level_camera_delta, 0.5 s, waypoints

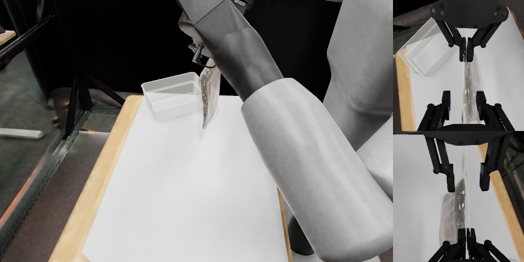R 51 327 680, -44 68 -59, -90 -29 34, 2. L 30 312 621, 6 67 74, 91 28 -32, 32. Camera 680, 0 66 75, 100 0 0

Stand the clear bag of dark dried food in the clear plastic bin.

R484500533497508494498 L491467454510480493505
